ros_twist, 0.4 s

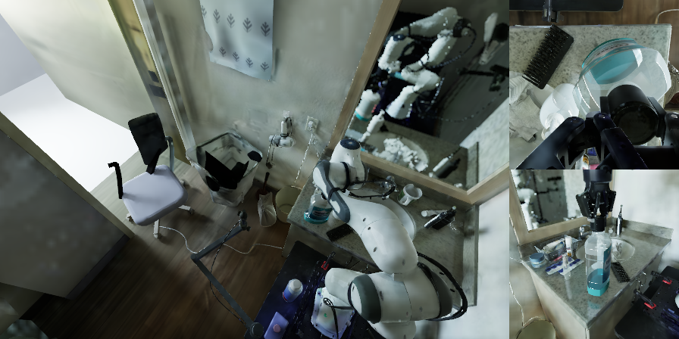R 318 253 265, -3 -1 -100, 0 100 -1, 40. Camera -342 254 1229, 51 31 -80, 52 -86 0

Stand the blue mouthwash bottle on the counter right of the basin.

twist: {linear: {x: -0.040, y: -0.133, z: 0.013}, angular: {x: 0.01, y: 0.00, z: 0.01}}
gripper: {position: 0.001}
